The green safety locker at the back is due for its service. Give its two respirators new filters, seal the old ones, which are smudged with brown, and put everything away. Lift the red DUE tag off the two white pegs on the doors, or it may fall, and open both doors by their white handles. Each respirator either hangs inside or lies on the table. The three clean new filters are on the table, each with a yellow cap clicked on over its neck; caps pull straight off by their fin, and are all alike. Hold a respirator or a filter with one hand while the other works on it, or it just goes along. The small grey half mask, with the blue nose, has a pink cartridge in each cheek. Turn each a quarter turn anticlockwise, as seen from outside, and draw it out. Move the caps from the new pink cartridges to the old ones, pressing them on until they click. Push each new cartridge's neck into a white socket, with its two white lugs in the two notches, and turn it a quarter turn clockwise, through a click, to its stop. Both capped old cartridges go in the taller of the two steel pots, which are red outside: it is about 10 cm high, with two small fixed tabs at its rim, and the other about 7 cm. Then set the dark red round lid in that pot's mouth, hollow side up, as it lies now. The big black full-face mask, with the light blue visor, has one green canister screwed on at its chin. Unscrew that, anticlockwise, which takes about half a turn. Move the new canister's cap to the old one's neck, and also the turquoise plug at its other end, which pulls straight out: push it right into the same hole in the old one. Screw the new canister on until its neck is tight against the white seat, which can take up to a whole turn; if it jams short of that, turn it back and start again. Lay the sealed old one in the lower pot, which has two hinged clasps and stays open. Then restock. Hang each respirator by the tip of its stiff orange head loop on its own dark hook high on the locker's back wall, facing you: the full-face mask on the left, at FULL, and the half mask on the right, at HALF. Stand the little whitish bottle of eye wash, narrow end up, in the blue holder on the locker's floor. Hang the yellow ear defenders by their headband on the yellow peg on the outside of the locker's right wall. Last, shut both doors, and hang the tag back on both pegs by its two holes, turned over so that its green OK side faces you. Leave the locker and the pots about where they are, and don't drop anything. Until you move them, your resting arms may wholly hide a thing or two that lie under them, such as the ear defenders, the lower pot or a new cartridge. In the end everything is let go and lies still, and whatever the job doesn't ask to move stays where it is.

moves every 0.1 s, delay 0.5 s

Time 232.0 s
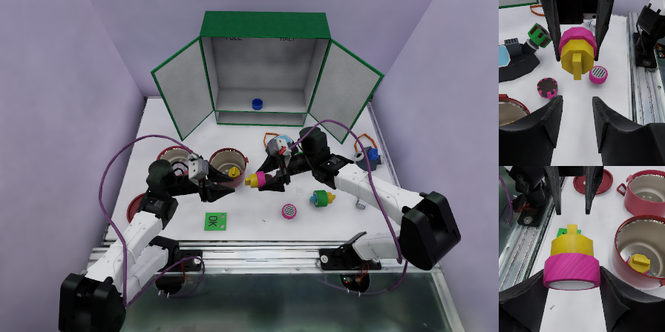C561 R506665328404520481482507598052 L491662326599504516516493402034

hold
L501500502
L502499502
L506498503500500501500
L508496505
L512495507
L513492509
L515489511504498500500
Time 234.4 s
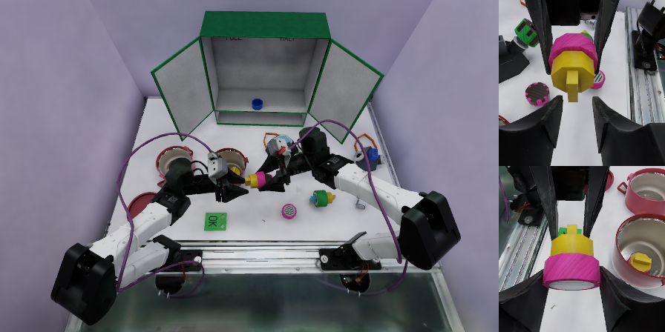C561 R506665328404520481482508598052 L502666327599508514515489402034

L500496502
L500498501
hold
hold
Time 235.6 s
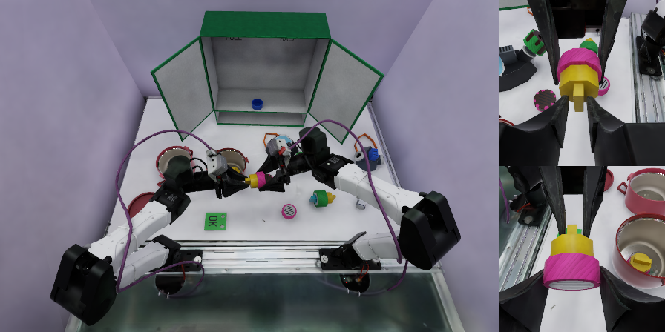C561 R506665328404520481482508598052 L502662328599506516516493402015

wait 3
R501500501 L498500500
R503501502500501500490 L495500500500500500491
R506501502 L492500499
R507501502 L489500498
R508501503 L489501499
R509502504 L487501499
R509503502 L489504497
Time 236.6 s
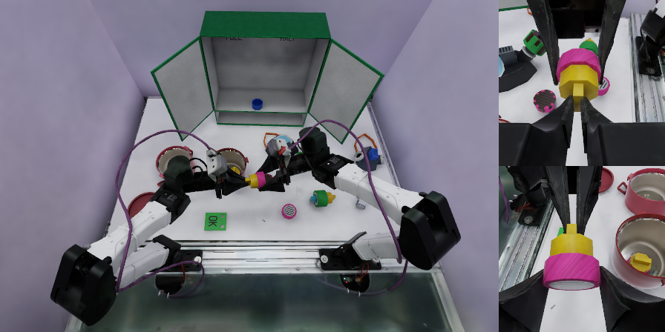C561 R506665328404520481482508598052 L502662328599506516516493402009

R508504500 L490505495
R508502500 L490508495497500502491
R507500500 L491510495496500502491
R505500499 L493512496496500502491
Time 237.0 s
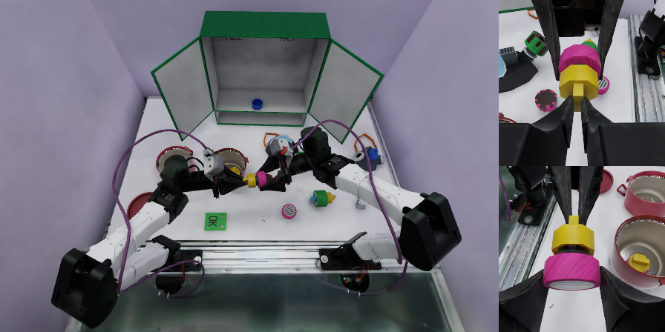C561 R507664328404519481482506598052 L500661328599505515516494401009

R503499499 L495512497496500502491
R502499498 L497512497496500502491
R502499499 L497512497496500502491
R502499499 L497512498496499502491
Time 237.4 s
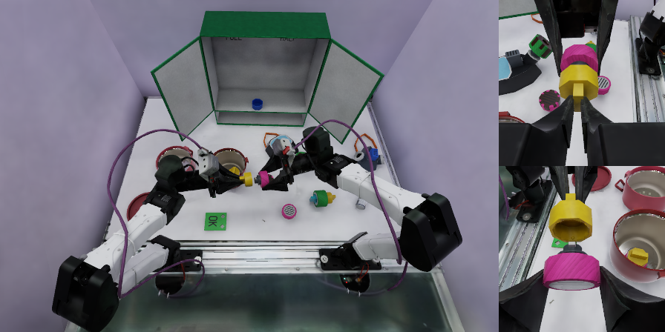C561 R509665329404520482483507598052 L498659328599503515516496401009

R502499499 L497512498496499502491
R502499499 L498511498496499502491
L498508498497499501491
L499504500
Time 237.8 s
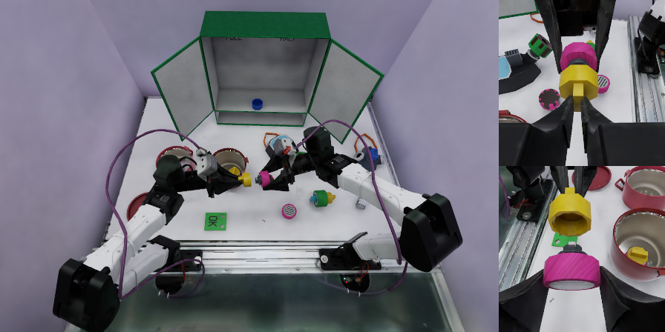C561 R510666329404521482483507598052 L497658328599503515515496401009

hold
hold
hold
hold
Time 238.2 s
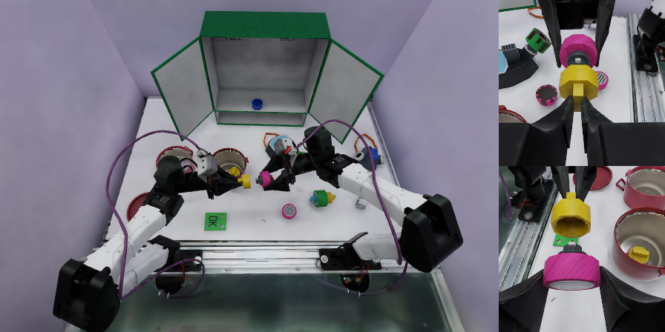C561 R510665329404520481483508598052 L497661327599505515515493401009

R498503499502498496490 L494496505501497500491
R497506498504497493490 L488494510500494500491
R495512498509494486490 L474487519500488500491
R492515501514492481490 L464481525501484500491
R491523500518490474490 L455473531501480500491
R494531497519489469490 L451467532501479500491
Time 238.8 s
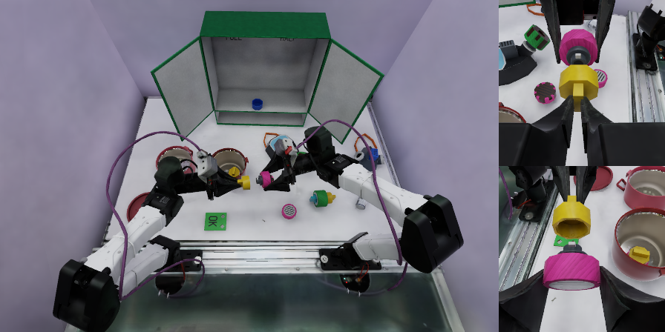C561 R511665329404520481482508598052 L496662327599506515515492401009

R498536497520489466490 L451467532501479500491
R501536498521489465490 L452470531500480500491
R502536500523489464490 L461476525499484500491
R503534501524489464490 L469479521499487500491
